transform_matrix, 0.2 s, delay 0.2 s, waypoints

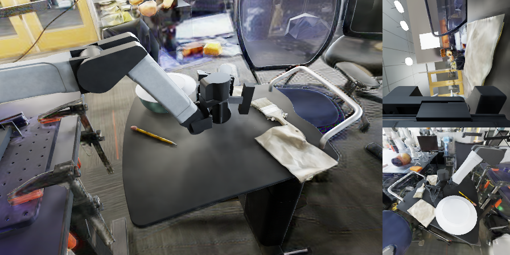R 543 208 83, 29 96 0, -13 4 -99, 43. Camera 338 -426 422, 20 76 -62, 95 -31 -7
matrix: 0.949 -0.131 0.285 0.543 -0.283 0.038 0.958 0.208 -0.136 -0.991 -0.001 0.083; gripper: 0.043

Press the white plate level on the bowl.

matrix: 0.952 -0.111 0.286 0.556 -0.285 0.021 0.958 0.204 -0.113 -0.994 -0.011 0.075
